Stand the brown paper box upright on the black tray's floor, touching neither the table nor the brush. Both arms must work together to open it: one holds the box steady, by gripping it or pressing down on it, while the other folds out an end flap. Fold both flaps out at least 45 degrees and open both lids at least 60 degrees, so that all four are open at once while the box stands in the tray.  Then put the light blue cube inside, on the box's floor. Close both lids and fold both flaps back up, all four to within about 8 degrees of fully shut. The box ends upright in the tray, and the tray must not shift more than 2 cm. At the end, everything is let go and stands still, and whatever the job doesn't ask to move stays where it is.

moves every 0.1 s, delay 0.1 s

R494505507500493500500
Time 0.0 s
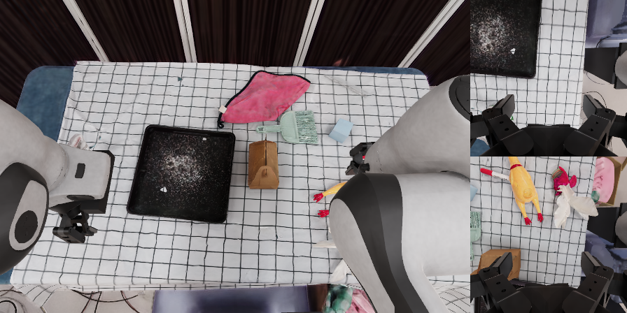C567 R558639288502600500506500400085e562556169 L434643283500600497501497400085e437555167

R489511514500486500500
R482517522500478500500
R478522527499474500500
R477525530498472500500
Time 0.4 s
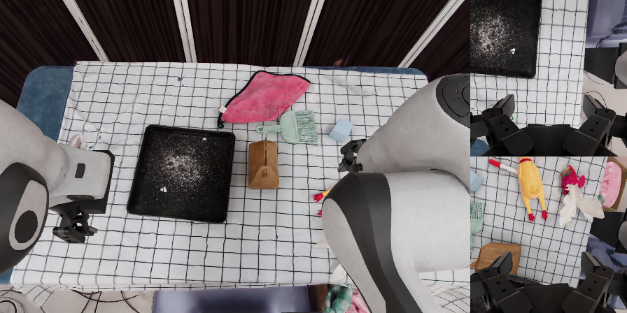C567 R555640291502600502519501402085e562554172 L434643283500600497501497400085e437555167

R478525531498471500500
R479525533498471500500
R480524533498471500500
R480524533498471500500
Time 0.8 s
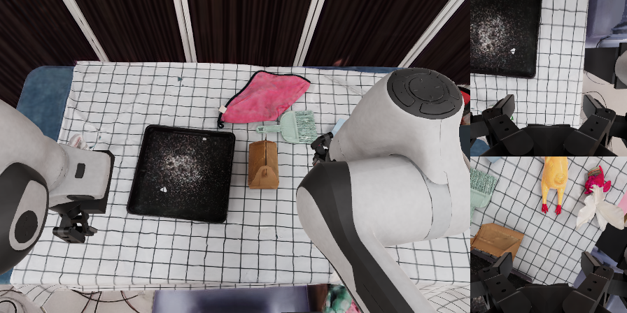C567 R548647298501600502545501411085e564551182 L434643283500600497501497400085e437555167

R480524534498471499500
R480525534498470499500
R480525534498470499500
R479525534499470499500
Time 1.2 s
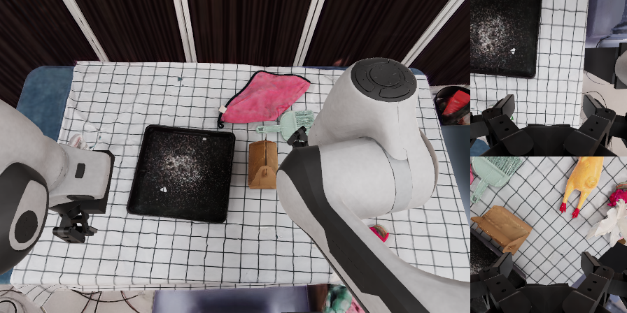C567 R541653306500600501568501427085e563548194 L434643283500600497501497400085e437555167

R479524535499470499500
R479523535499471499500
R478522536499471499500
R478522536499471499500
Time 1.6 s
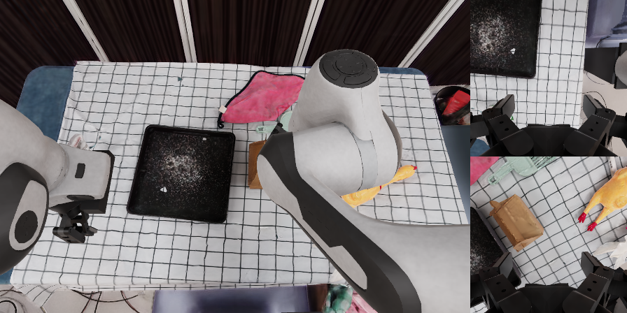C567 R535658313500600501584500446085e561547205 L434643283500600497501497400085e437555167

R478521536499471500500
R484517528499479500500
R485515526499481500500
R486513523499483500500
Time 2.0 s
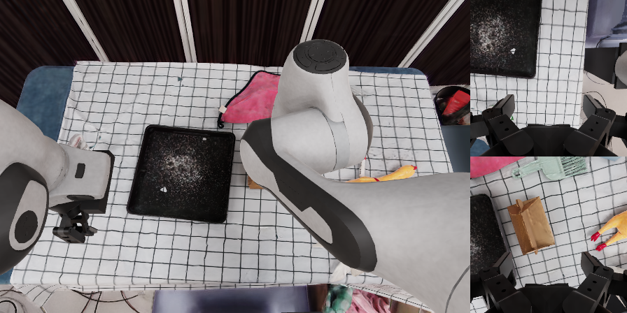C567 R529663322501600500596499473085e558548217 L434643283500600497501497400085e437555167

R486511521499484501500
R487510519499486501500
R488509517499488501500
R490509515499490501500
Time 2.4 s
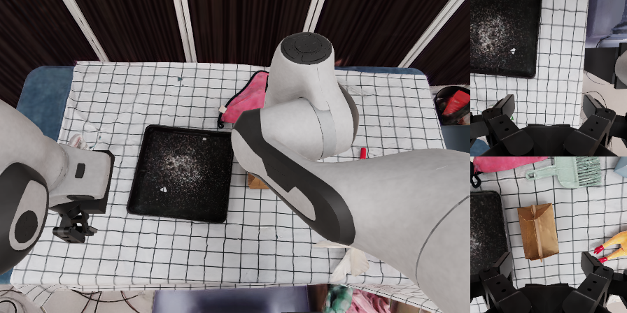C567 R525665326501600500599499487085e556549223 L434643283500600497501497400085e437555167

R490508513499491501500
R491508512499491501500
R490508511499492501500
R491508510499492501500
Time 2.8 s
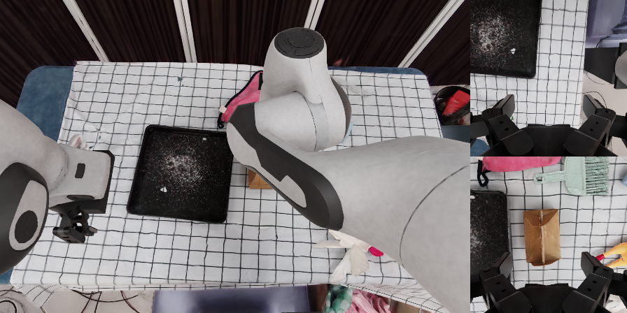C567 R524666329501600500600499495085e554550226 L434643283500600497501497400085e437555167

R492507508499494501500
R494506506499496501500
R495505504
R496504503
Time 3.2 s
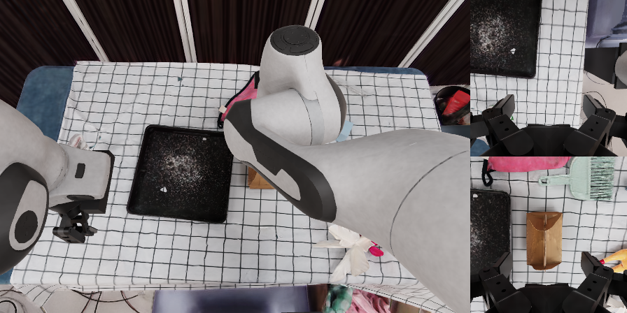C567 R522667331501600500600499500085e553551228 L434643283500600497501497400085e437555167

R496504502
R497504502
R498503502
R499502501
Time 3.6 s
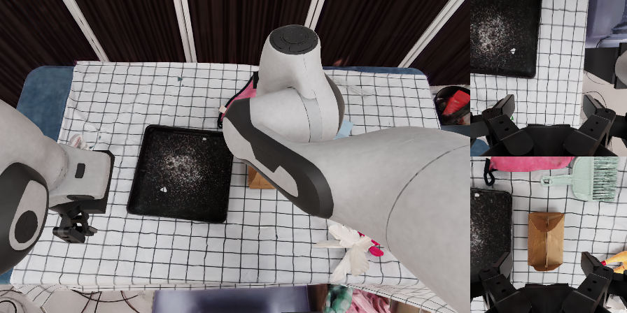C567 R522667331500600499600500501085e553551229 L434643283500600497501497400085e437555167

hold
hold
hold
hold
R501508499501500500468
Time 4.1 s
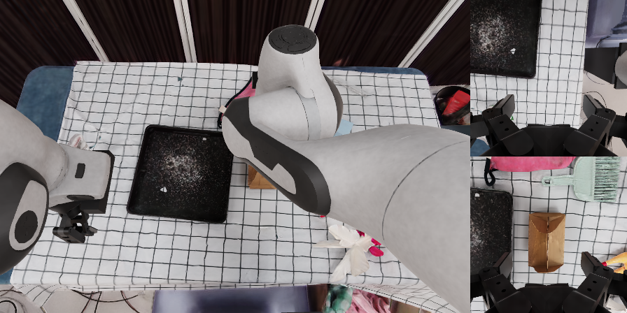C567 R521668332500600499600500502085e553551230 L434643283500600497501497400085e437555167

R501517498501501500468
R502527497501501500460
R502534496500501500470
R502528496500501500480
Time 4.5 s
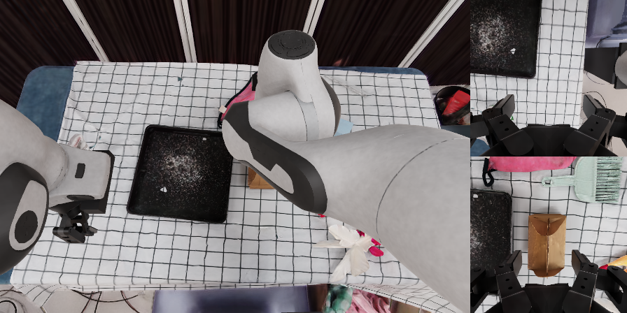C567 R521671332500600499600500501057e552552232 L434643283500600497501497400085e437555167

R502525497500501500490
R502520498
R502518498
R502516497
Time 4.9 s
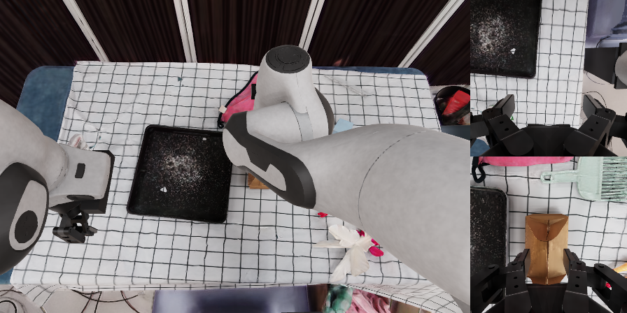C567 R521679332500600499600500501042e551554236 L434643283500600497501497400085e437555167

R502512497
R502511497
R502510497
R502511497
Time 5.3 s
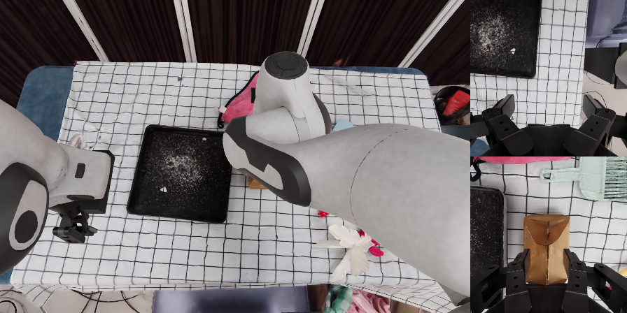C567 R521682332500600499600500501042e550554237 L434643283500600497501497400085e437555167

R502512497
R502510497
R501508497
R501505497
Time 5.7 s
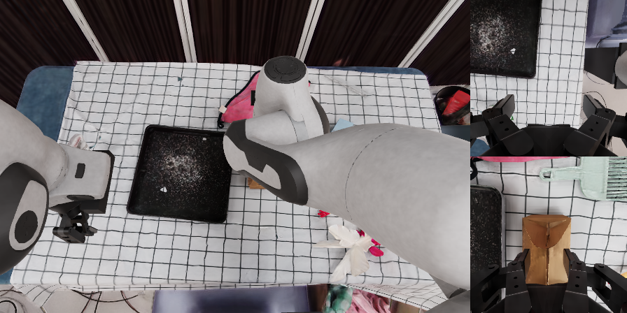C567 R521685332500600499600500501042e550555239 L434643283500600497501497400085e437555167

R501503497
R501502497
R501501497
R501501497
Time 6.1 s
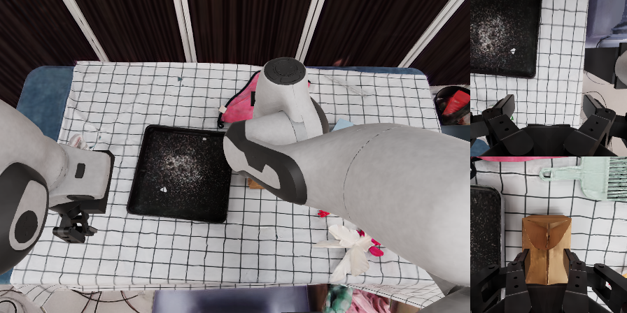C567 R522686332500600499600500501042e550555239 L434643283500600497501497400085e437555167

R501500497
R501499498
R501498499
R501498499
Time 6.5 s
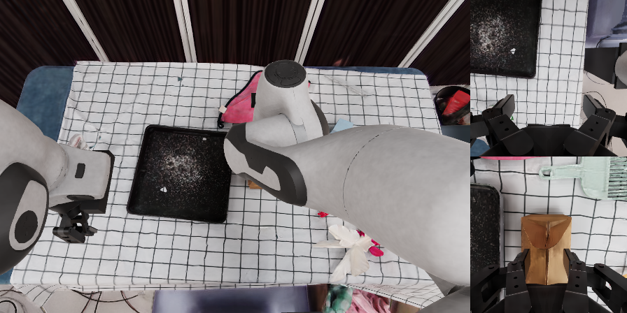C567 R522686331500600499600500501042e550555239 L434643283500600497501497400085e437555167

R501498499
R501498499
R501498499
R500498499
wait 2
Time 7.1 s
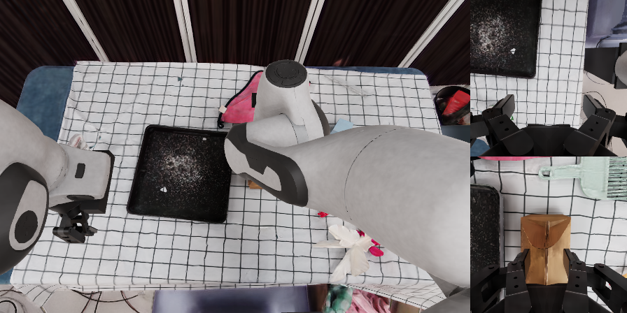C567 R522686331500600499600500501042e550555239 L434643283500600497501497400085e437555167

hold
hold
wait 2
R500500500500501500460
R500500500500501500460
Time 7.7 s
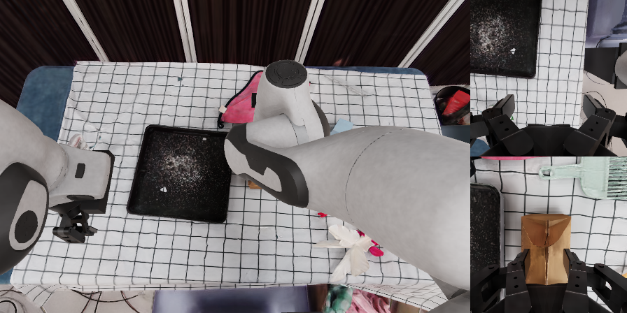C567 R522686331500600499600500501041e550555239 L434643283500600497501497400085e437555167

R500500500500501500461
R500500500500500500471
R500500500500500500481
R500500500500500500490
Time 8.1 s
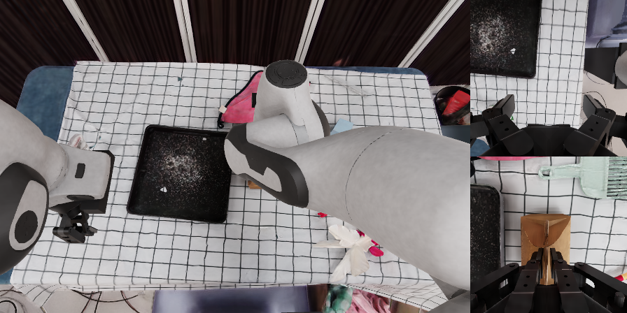C567 R522686331500600499600500500010e550555239 L434643283500600497501497400085e437555167

R500500500500500500494
R500500500500500500494
R500500500500500500494
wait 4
R500488500
R500476500
R500463500
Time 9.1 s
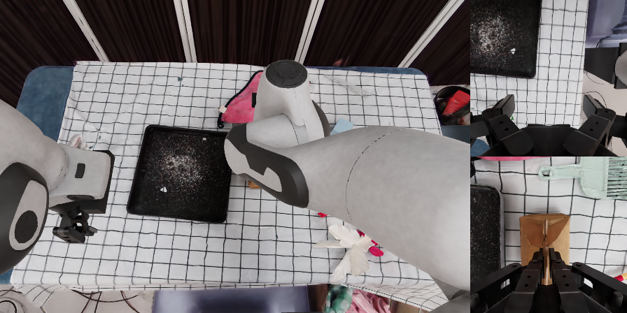C567 R522685331500600500600500500006e550555238 L434643283500600497501497400085e437555167

R500453499
R495453498499502499494
R490457498499503499494
R483470497499511499494
